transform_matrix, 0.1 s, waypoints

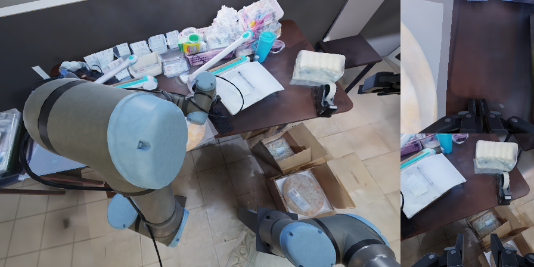R 374 -342 435, 50 0 -86, 1 -100 1, 38. L 543 76 17, 26 1 -96, 60 -78 16, 10. Camera 81 -6 749, 38 14 -92, 17 -98 -8
right matrix: 0.864 0.005 0.503 0.374 0.008 -1.000 -0.003 -0.342 0.503 0.006 -0.864 0.435; gripper: 0.038
left matrix: 0.753 0.603 0.263 0.543 0.623 -0.782 0.006 0.076 0.209 0.160 -0.965 0.017; gripper: 0.010

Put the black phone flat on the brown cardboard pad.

right matrix: 0.865 0.003 0.503 0.374 0.005 -1.000 -0.003 -0.342 0.503 0.006 -0.864 0.435
left matrix: 0.754 0.601 0.264 0.541 0.622 -0.783 0.005 0.074 0.210 0.161 -0.964 0.018; gripper: 0.009
